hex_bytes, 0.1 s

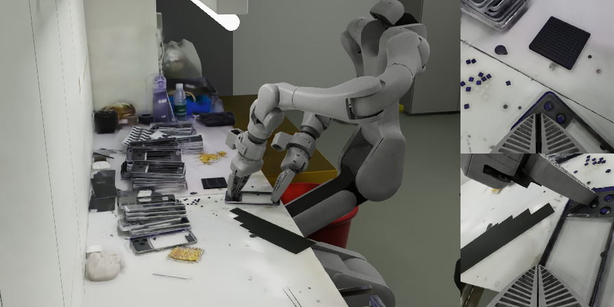R 141 789 1717, -46 61 -64, -39 51 77, 0. L 8 786 1744, -29 90 33, 75 0 66, 3. Camera 809, 0 35 94, 100 0 0

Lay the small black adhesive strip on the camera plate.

800800800800800800FFF800800800800800800DC7
